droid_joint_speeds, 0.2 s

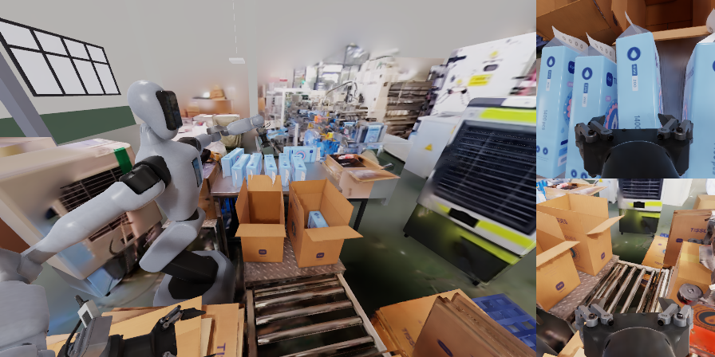R joints -123 37 107 93 38 -23 -78, 305 -568 180, 70 39 -60, 50 -87 1, 90. L joints 155 9 -141 -71 -8 -9 87, 495 560 207, 31 -20 -93, -95 -3 -31, 90. Camera 440 -743 682, 3 88 -47, 100 -3 0

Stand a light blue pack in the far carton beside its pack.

[0.00, 0.00, 0.00, 0.00, 0.00, 0.00, 0.00, 0.00, 0.03, -0.02, -0.03, -0.02, -0.01, 0.01, -0.01, 0.00]
